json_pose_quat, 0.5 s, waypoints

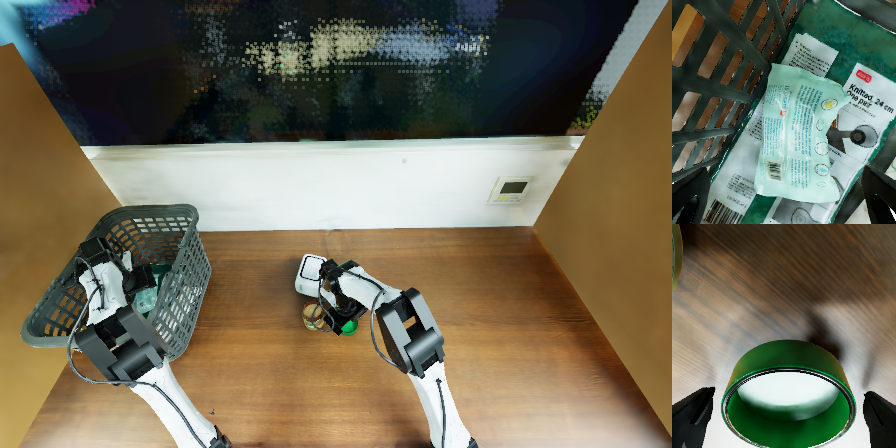R 354 -30 19, -7 -5 -100, 65 -76 -1, 81. L 421 616 125, 32 26 -91, 52 -85 -7, 91. Camera -48 -7 894, 69 1 -73, 0 -100 -2
{"right": {"position": [0.354, -0.030, 0.019], "rotation": [0.012, 0.936, 0.349, -0.041], "gripper": 0.081}, "left": {"position": [0.421, 0.616, 0.125], "rotation": [0.087, -0.943, -0.255, -0.193], "gripper": 0.091}}

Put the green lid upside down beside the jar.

{"right": {"position": [0.355, -0.030, 0.044], "gripper": 0.083}, "left": {"position": [0.422, 0.613, 0.078], "rotation": [0.059, -0.951, -0.243, -0.183], "gripper": 0.092}}
